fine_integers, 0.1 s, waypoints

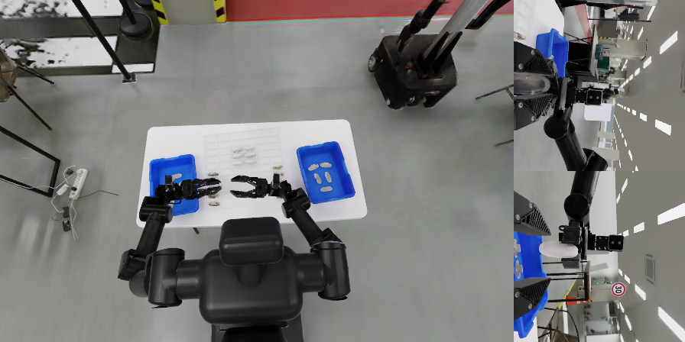R 382 75 208, 9 99 14, 100 -8 -4, 50. L 378 135 238, 10 -99 4, -99 -10 8, 22. Camera 6 -22 1328, 37 -2 -93, -5 -100 0
38155,7522,20795,-11782,-10393,-13126,5042,37760,13454,23800,12822,-10680,12411,2202

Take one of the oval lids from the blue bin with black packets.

38205,7946,20828,-11949,-10433,-13164,4941,38368,12977,23905,12681,-10627,12610,1108
